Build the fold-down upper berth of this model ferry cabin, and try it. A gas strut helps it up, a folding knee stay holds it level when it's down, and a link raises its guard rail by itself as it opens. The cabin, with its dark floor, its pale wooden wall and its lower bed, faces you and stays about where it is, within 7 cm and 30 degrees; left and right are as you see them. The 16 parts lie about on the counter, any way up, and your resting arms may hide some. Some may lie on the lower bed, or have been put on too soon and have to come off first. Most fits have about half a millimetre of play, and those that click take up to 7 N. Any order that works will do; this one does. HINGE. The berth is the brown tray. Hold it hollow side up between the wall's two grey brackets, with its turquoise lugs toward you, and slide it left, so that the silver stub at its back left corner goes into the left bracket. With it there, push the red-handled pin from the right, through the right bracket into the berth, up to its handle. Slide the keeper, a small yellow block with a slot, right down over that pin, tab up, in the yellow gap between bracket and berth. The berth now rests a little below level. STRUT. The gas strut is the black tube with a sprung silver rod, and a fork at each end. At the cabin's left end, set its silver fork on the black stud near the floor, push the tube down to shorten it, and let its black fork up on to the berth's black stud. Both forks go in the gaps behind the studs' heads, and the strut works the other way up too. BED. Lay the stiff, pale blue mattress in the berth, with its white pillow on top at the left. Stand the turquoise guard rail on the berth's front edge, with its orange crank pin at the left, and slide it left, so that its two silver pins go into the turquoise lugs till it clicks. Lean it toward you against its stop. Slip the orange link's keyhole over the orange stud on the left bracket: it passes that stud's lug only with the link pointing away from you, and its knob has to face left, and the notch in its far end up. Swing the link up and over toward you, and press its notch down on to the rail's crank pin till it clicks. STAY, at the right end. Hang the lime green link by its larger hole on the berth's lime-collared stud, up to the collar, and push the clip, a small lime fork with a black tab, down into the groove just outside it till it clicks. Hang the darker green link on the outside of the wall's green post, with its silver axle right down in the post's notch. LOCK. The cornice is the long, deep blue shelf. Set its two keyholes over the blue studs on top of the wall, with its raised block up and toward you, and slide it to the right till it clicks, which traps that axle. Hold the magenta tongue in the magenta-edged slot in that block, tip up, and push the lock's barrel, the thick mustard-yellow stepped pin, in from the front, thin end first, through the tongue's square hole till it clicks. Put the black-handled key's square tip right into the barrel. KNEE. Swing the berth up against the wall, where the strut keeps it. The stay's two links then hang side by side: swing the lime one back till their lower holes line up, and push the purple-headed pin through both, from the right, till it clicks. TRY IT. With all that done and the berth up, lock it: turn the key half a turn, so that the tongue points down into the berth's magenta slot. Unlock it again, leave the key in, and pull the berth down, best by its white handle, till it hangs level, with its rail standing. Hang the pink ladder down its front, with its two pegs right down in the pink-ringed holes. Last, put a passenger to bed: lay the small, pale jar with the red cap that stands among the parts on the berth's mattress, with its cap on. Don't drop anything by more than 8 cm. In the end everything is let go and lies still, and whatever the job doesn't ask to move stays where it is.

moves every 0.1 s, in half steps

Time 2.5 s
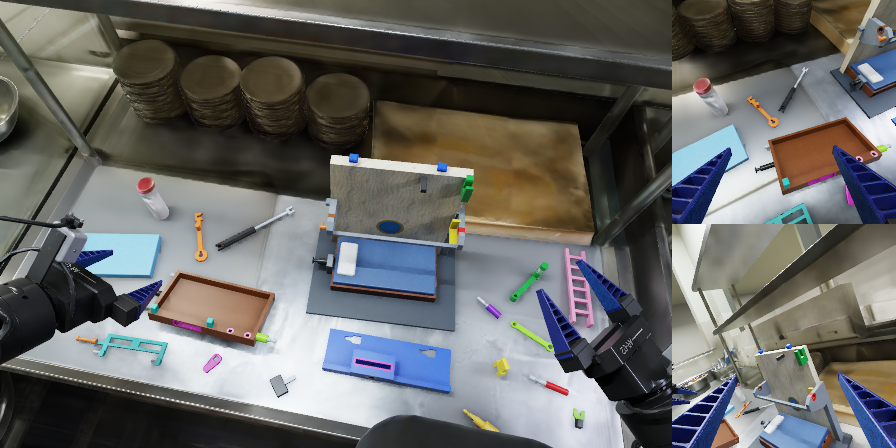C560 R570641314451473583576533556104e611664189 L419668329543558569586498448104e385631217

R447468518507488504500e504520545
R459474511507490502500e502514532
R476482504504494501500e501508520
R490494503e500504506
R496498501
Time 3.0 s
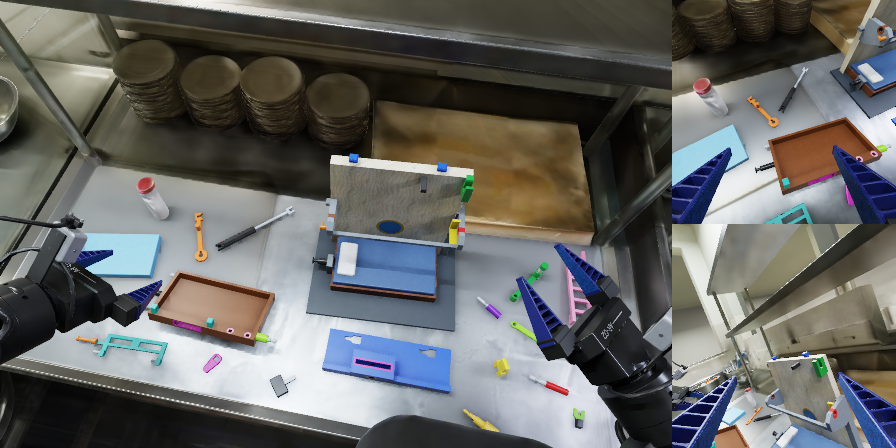C560 R564637317447470579572532561104e612667195 L419668329543558569586498448104e385631217

hold
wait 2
R496498501501500502500e495506503
R489502507500496506500e495512514
R476506519498492509500e496516530
R465512530495490512500e493522545
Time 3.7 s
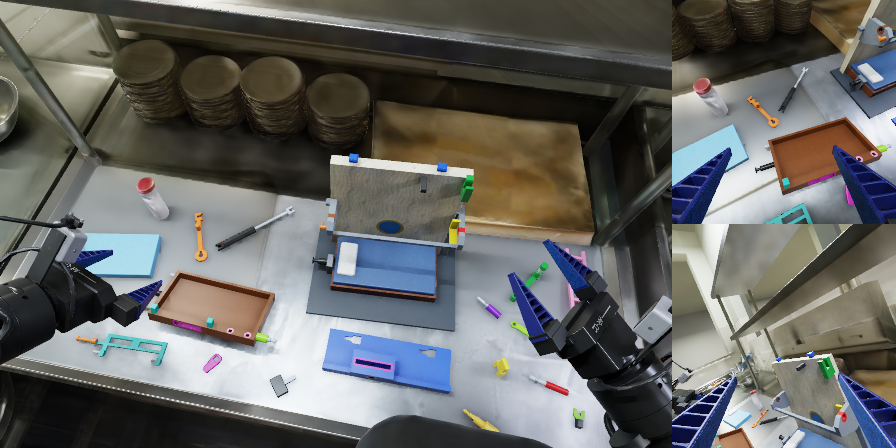C560 R560637319445468577568536564104e611669200 L419668329543558569586498448104e385631217

R446514537494484516500e489524559
R426516542493480519500e487526574
R402520545490474517500e481524586
R379522543489470513500e478518597
R356524536488466509500e473512607
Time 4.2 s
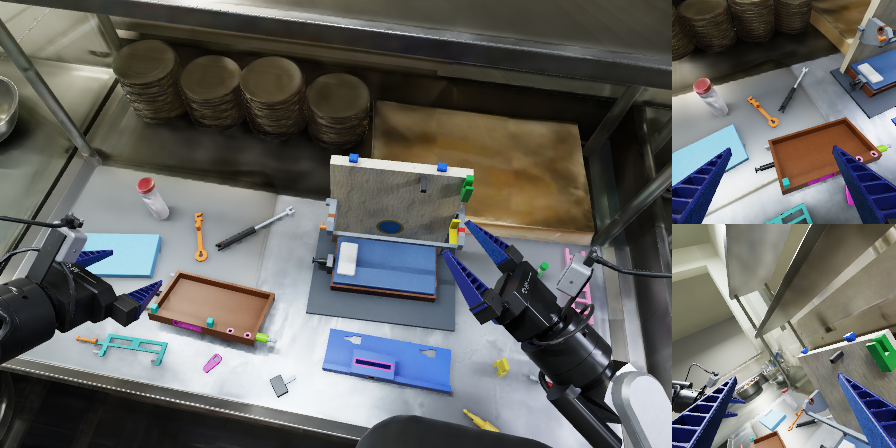C560 R539641328436465568549549572104e607675218 L419668329543558569586498448104e385631217

R333526524485462506500e466502613
R316532510485458498500e461492618
R308540493487456489500e455480620
R305550475489456482500e450468617
R311562459491456475500e447458611
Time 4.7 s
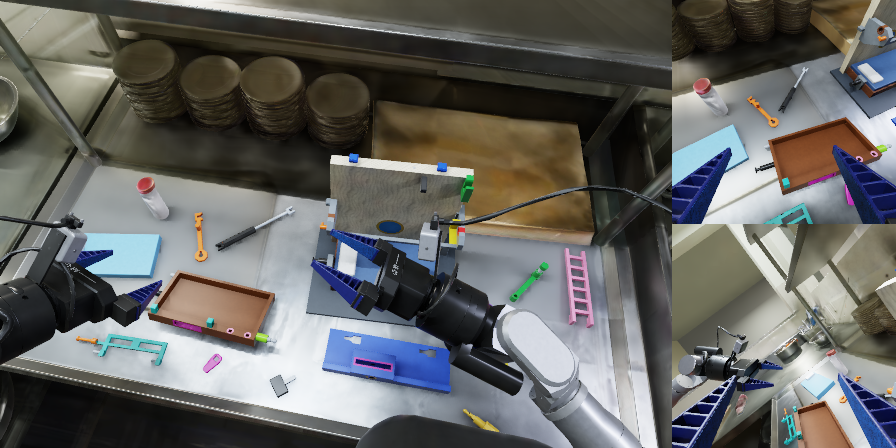C560 R488652328411478540522557579104e595670249 L419668329543558569586498448104e385631217

R327576449494458469500e441448605
R351588445496464462500e440440593
R378600446501468456500e441436582
R405604455505472455500e440432570
R435604468508478454500e443434559
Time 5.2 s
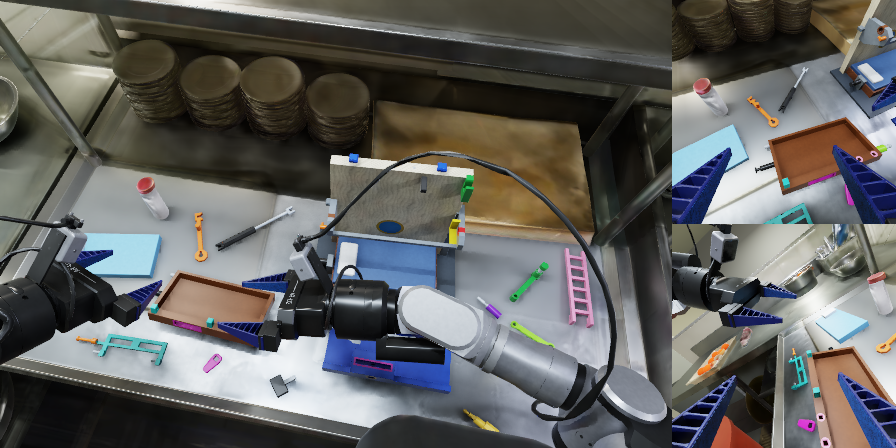C560 R455675314401512512517552584104e580655271 L419668329543558569586498448104e385631217

R460600482511484456500e448436547
R480588493512488461500e452442536
R493574506514492465500e458448528
R501558512513494470500e464458520
R506540513509496479500e474470513
